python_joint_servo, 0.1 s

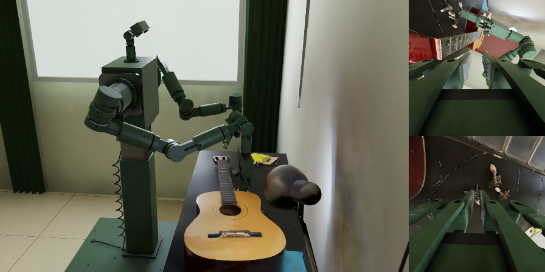R joints 152 -108 71 44 24 -100 11, 528 -160 41, -1 28 -96, -35 90 26, 11. L joints -126 -120 57 -76 -39 117 -22, 437 58 183, -12 -97 -19, 34 -22 91, 23. Camera 522 -1773 891, -10 93 -34, 99 11 0
right.servo_j([2.659, -1.888, 1.235, 0.762, 0.418, -1.739, 0.188])
right.gripper.move(0.011)
left.servo_j([-2.197, -2.095, 1.003, -1.331, -0.684, 2.046, -0.391])
left.gripper.move(0.023)

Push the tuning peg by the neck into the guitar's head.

right.servo_j([2.638, -1.879, 1.247, 0.894, 0.438, -1.804, 0.149])
right.gripper.move(0.000)
left.gripper.move(0.025)
